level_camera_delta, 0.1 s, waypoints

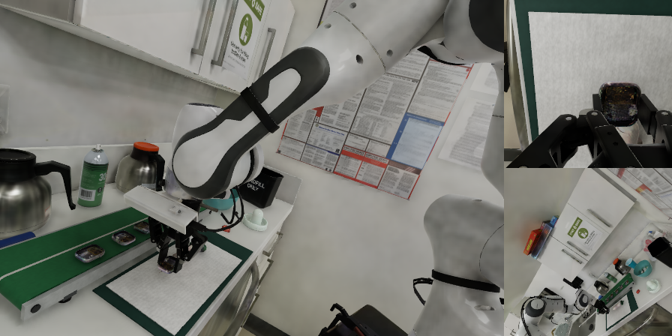R -75 369 475, 3 100 0, -93 3 37, 39. Camera 432, 7 23 97, 96 -29 0

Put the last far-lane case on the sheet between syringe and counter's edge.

R537531501500498503461
